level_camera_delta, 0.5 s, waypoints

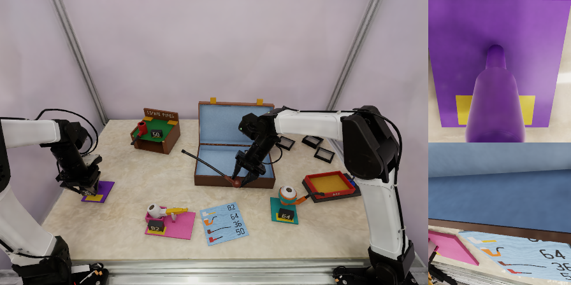R 82 550 447, -50 80 -33, 85 38 -36, 29. L -413 579 429, 0 100 -3, 100 -1 -5, 43. Camera 638, 1 65 76, 100 -1 0

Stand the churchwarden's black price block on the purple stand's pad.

R501503501500500499471 L498520507503504500457
